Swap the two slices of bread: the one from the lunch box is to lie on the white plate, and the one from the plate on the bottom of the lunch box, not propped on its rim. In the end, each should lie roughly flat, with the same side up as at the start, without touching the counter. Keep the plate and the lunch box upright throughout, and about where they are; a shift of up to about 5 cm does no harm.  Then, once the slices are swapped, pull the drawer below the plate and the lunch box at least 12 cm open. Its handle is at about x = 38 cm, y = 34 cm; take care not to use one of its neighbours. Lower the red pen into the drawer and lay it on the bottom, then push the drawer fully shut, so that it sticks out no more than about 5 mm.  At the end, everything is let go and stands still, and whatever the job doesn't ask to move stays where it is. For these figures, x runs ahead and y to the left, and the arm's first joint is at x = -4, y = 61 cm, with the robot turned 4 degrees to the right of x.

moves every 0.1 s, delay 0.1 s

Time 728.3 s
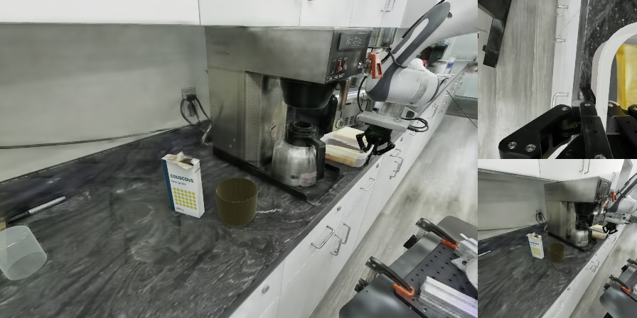C528 R618604434485599493424493565006e635460353

hold
hold
R499500499500500500531
R499500499500500500531
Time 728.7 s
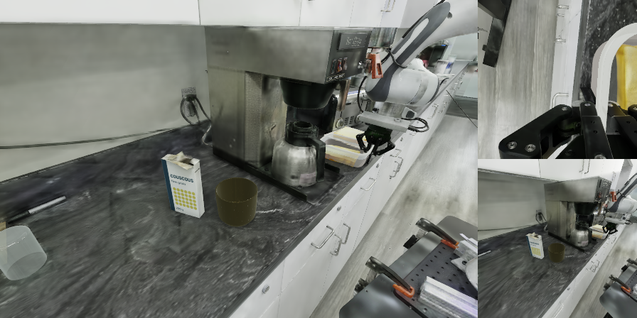C528 R618605434485599493424493565007e635460353

R499500500500500500529
R499497506501501500520
R499496507501501500511
R500496507
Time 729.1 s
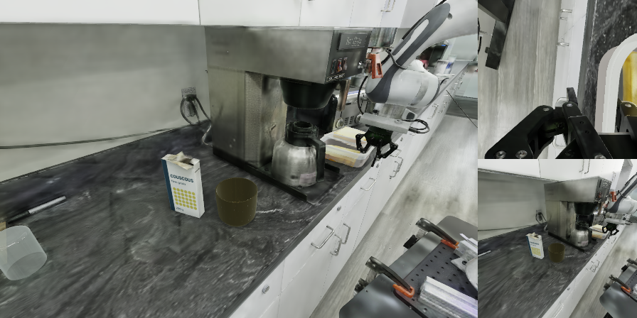C528 R618605432485598491424494564034e634460353

R500496507
R500497507
R500497505
R500499503
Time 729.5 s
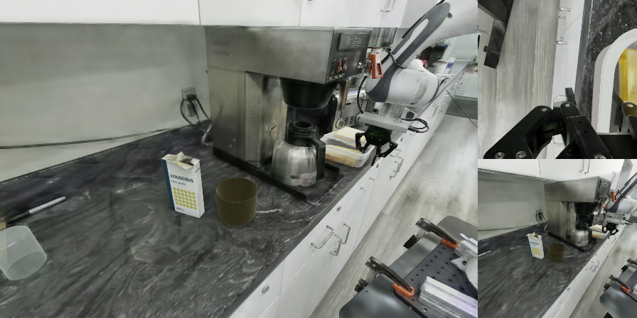C528 R618605433485599492424493564037e634460353

hold
hold
hold
R502484500
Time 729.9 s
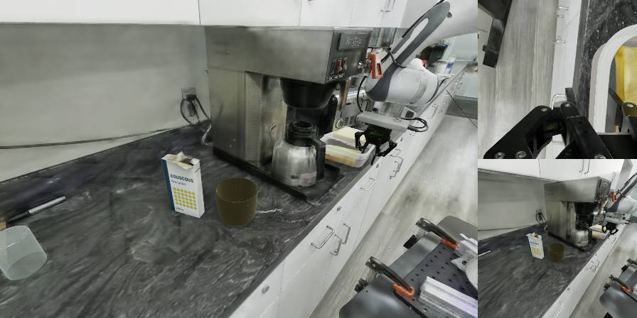C528 R618604434485599492424493564037e635460352

R503467501
R504451501
R506441500
R517449495505500502500
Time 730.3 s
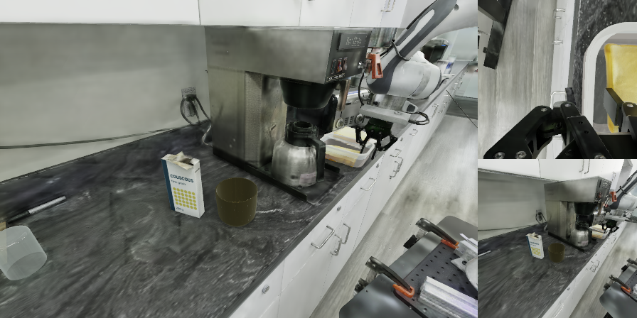C528 R618597435484598492425493565037e636458349

R527462491508501505500
R540481485512502509500
R547495479515502512500
R538501482514501510500
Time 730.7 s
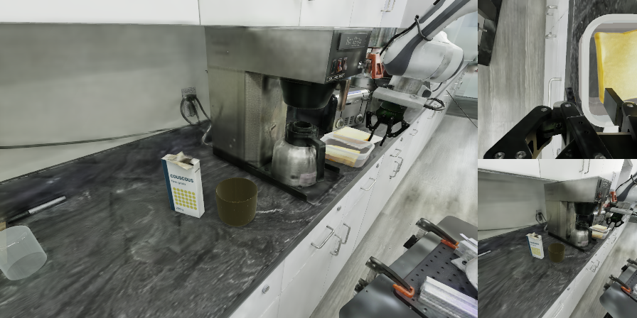C528 R624586436477597500428484567037e641455339

R529508484513500508500
R520511488512499506500
R517515492512499506500
R520517493512500505500
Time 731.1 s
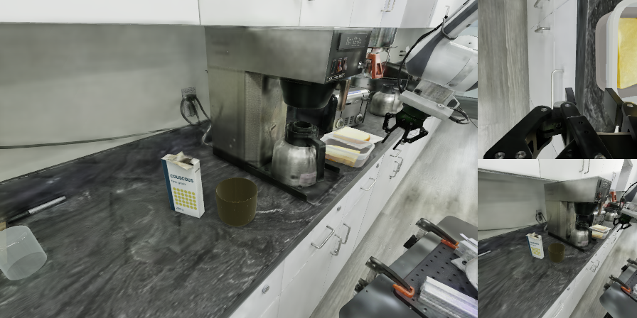C528 R633588433467594511433469567037e645454334

R520524496512500504500
R519530498512500503500
R518537499512500502500
R519541500511500501500
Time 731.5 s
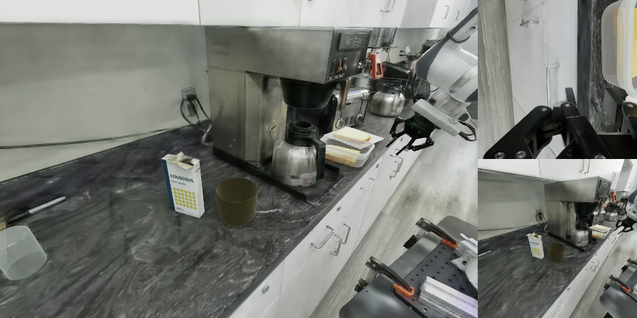C528 R637591432460589522438456565037e646454335

R521543500511500501500
R522542502510500500500
R522541505510500501500
R522541507510500502500
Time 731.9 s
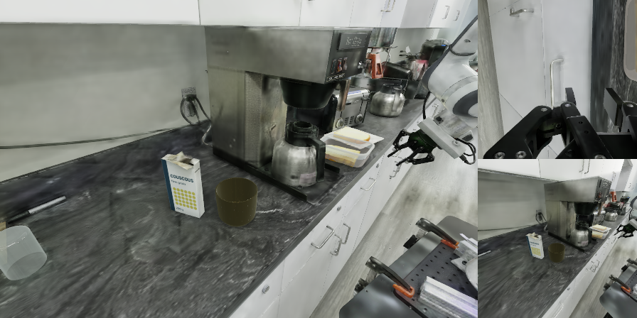C528 R641603432456583534443445561037e643457346

R522546508511500503500
R523551509512501503500
R521551508511500502500
R514553511508500501500
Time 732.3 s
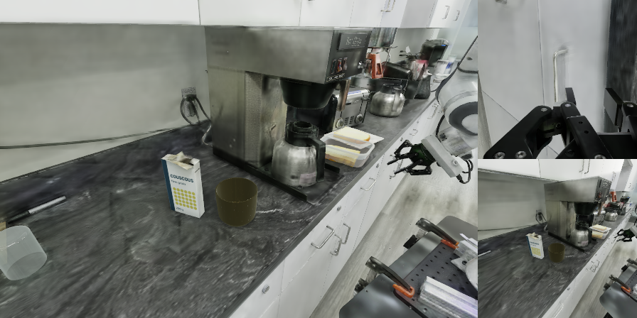C528 R644613434451575545449434555037e642463359

R506554515506499500500
R501546514504499499500
R493544515502498498500
R489540514500498497500
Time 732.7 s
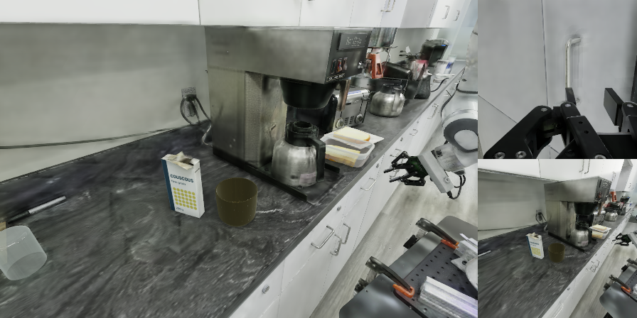C528 R645624439450570551453428551037e641472373

R488536514500498497500
R490531510500498497500
R492527507499498497500
R494524504499498497500
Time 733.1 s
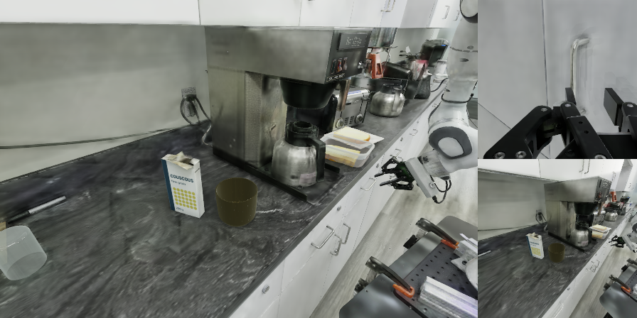C528 R641631443450569551453428551037e639478380

R495521503499498497500
R497518501499498497500
R497517499499498497500
R497517499499498497500
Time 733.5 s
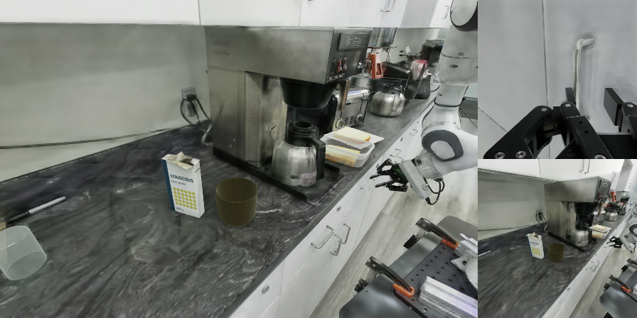C528 R639635446449569551453428551037e638482383

R496517498499499497500
R496517498499499497500
R496516497499498497500
R498514496499498497500
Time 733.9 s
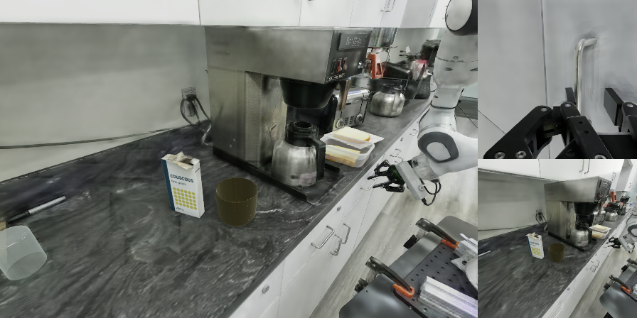C528 R638637448450569551453428551037e637484385

R500511495499498497500
R499509495500498497500
R499508495500498497500
R499508495500498497500
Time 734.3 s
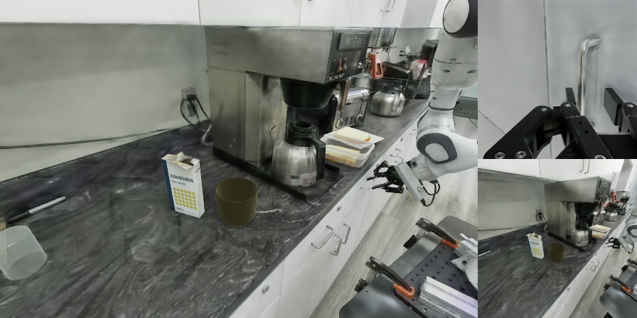C528 R638639448450570551452428551037e636485385

R499508495
R500506496
R501504497
R502502498
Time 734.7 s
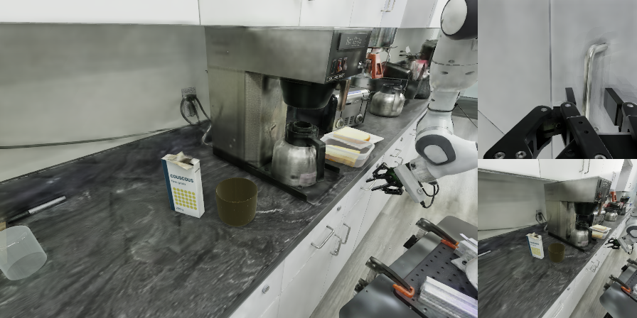C528 R637640447450570551451429550037e636486386

R503500499
R502499500
hold
hold
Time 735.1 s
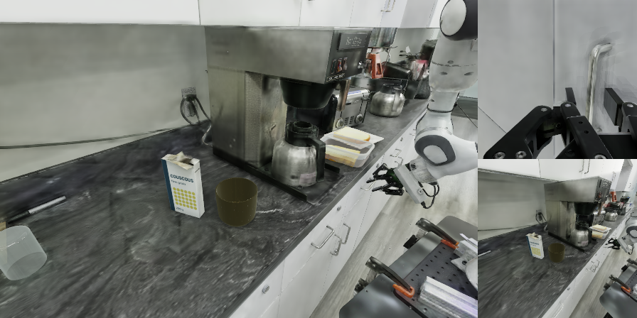C528 R638641447451571550450430550037e636486386

hold
hold
R500499500500500501464
R500499500500500501464
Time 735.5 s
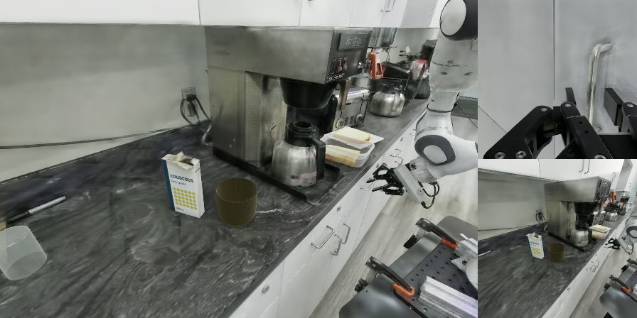C528 R638641447451571550450430550035e636486386

R500499500500500501467
R500499500500500501476
R500499500500500501485
R500499499500500501492
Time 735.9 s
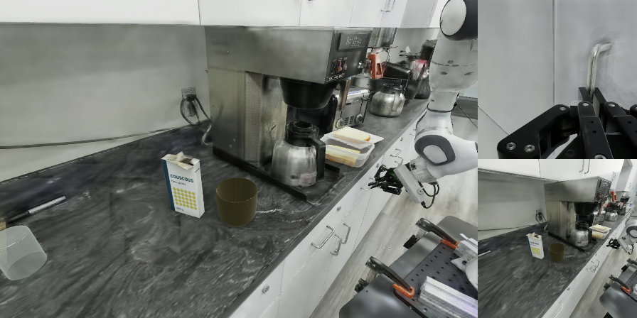C528 R638641447451571550450430550009e636486386

R500499499500500501492
R500499499500500501492
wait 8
R505499494
R510499489
R520499479
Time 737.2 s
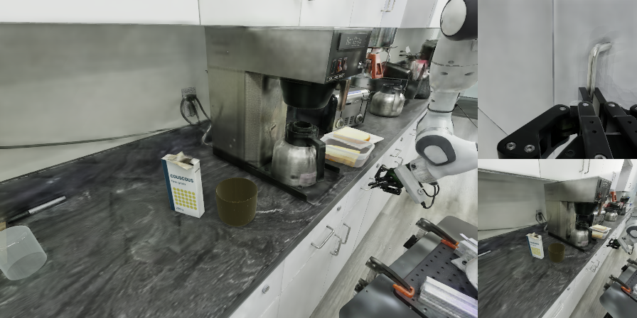C528 R638641447450570550450429550009e637486386

R530499469
R527499471
R532499466
R535499464499501497492
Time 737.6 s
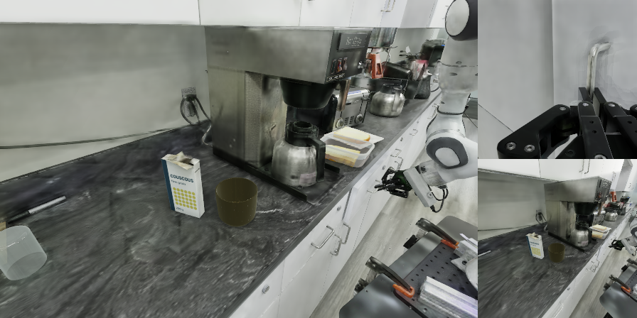C528 R643641442448569550452428550009e640486386

R530499469499500497492
R533499466500500497492
R534499465500500497492
R530499469500500497492
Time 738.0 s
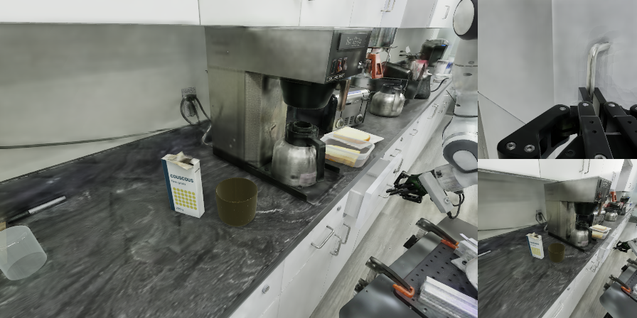C528 R651641434448569550452428550009e644485386

R530499470500500497492
R527499473500500497492
R524499476500500497492
R518499482500500497492
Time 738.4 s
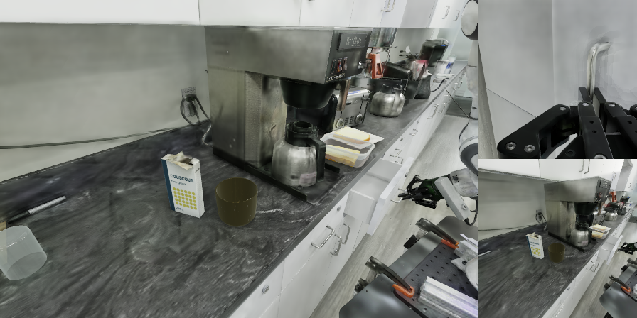C528 R658641426448570550452428551009e648485385

R515499485500500497492
R513499487500500497492
R513499487
R511499489
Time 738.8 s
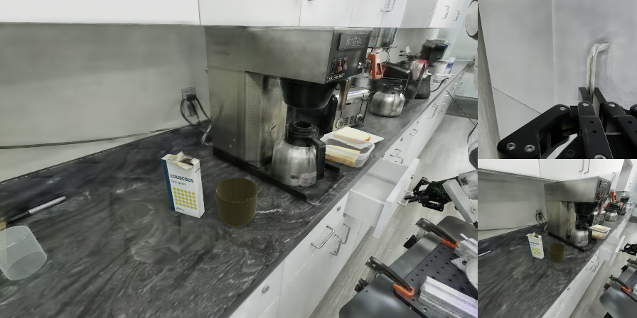C528 R661641423449570550452429551009e650485385

R512499488
R512499488
R513499487
R513499487
